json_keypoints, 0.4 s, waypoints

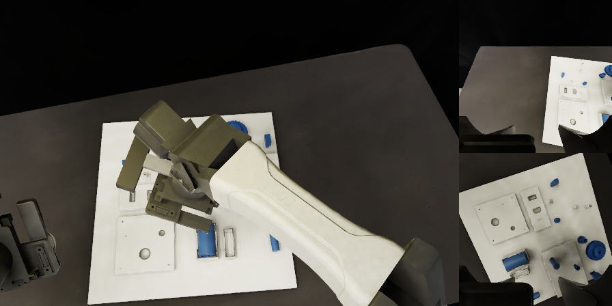R 374 -20 125, 22 18 -96, 86 -50 10, 74. L 336 252 210, 71 1 -70, -1 -100 -2, 74. Camera 146 -1 754, 44 -11 -89, -25 -97 -1
{"right": {"points": [347.6, -41.3, 240.3, 333.6, 3.8, 120.3, 414.3, -43.5, 130.0]}, "left": {"points": [250.9, 251.1, 294.2, 336.1, 205.1, 209.2, 336.7, 299.1, 210.9]}}

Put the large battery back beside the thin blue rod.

{"right": {"points": [339.3, -17.4, 229.5, 296.4, 2.7, 109.7, 388.5, -14.4, 110.5]}, "left": {"points": [250.3, 251.4, 293.9, 335.5, 205.3, 208.8, 336.1, 299.3, 210.5]}}
